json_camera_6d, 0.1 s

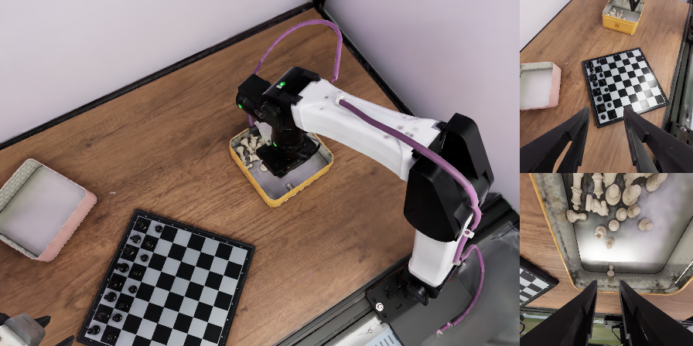R 53 -8 713, 3 46 89, 81 -53 25, 28. L -304 238 490, 37 -25 89, 83 52 -19, 44. Camera 750, 2 -34 -94
{"right": {"position": [0.053, -0.008, 0.713], "rotation": [-0.588, -0.712, 0.384, 0.808, -0.534, 0.248], "gripper": 0.028}, "left": {"position": [-0.304, 0.238, 0.490], "rotation": [0.418, -0.814, -0.404, 0.831, 0.522, -0.193], "gripper": 0.044}}

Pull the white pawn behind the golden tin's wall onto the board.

{"right": {"position": [0.062, 0.000, 0.713], "rotation": [-0.572, -0.683, 0.454, 0.815, -0.535, 0.222], "gripper": 0.028}, "left": {"position": [-0.304, 0.238, 0.491], "rotation": [0.417, -0.815, -0.403, 0.831, 0.522, -0.195], "gripper": 0.043}}
